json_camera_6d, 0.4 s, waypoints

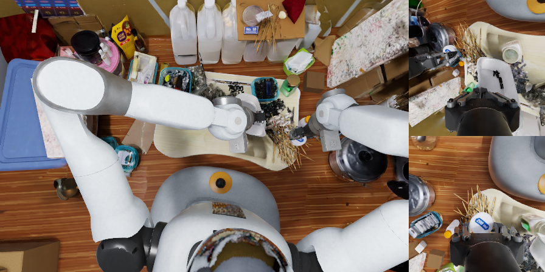R 350 7 986, 0 23 97, -99 11 -3, 56. L 188 -69 914, 45 -11 89, -89 2 46, 4. Camera 1128, 0 -24 -97
{"right": {"position": [0.350, 0.007, 0.986], "rotation": [0.113, 0.967, -0.230, -0.994, 0.110, -0.027], "gripper": 0.056}, "left": {"position": [0.188, -0.069, 0.914], "rotation": [0.069, 0.993, 0.091, -0.890, 0.020, 0.455], "gripper": 0.004}}

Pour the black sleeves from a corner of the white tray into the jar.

{"right": {"position": [0.350, 0.007, 0.986], "rotation": [0.114, 0.966, -0.231, -0.994, 0.111, -0.025], "gripper": 0.015}, "left": {"position": [0.171, -0.058, 0.914], "rotation": [-0.068, 0.996, 0.061, -0.761, -0.091, 0.642], "gripper": 0.000}}
